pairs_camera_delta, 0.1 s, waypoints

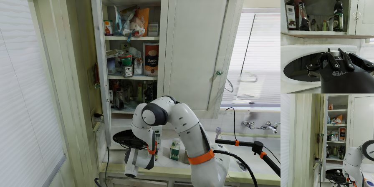R -5 304 1210, 16 -57 80, 99 6 -15, 39. Camera 978, 0 -93 -37

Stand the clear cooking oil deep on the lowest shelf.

position x=-4 y=-96 z=-44 rotation rx=-1.0 ry=-0.3 rz=+0.0 grip=-38
